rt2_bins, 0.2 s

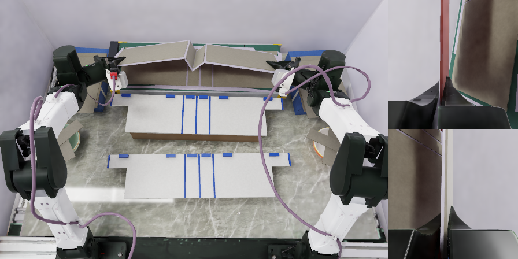R 551 -220 199, 48 86 -18, 52 -12 84, 2. L 568 242 191, 58 -79 -22, -53 -15 -83, 2. Camera 6 6 914, 41 1 -91, 2 -100 0

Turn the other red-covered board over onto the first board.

0 128 130 128 128 129 129 255 128 127 128 128 128 128 255
